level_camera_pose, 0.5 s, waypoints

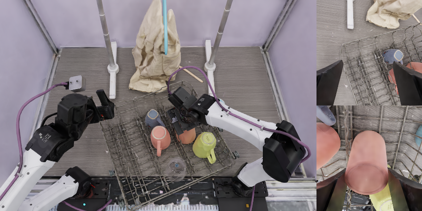R 97 858 391, -12 92 36, 89 -6 46, 66. L -218 703 399, 12 46 88, 96 -27 1, 89. Camera 977, -2 87 49, 100 2 0
R524714348488592536589494546066 L445676350512546588596473501089

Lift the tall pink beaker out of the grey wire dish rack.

R526694351458584533588528540026 L453674351532548582588452494060
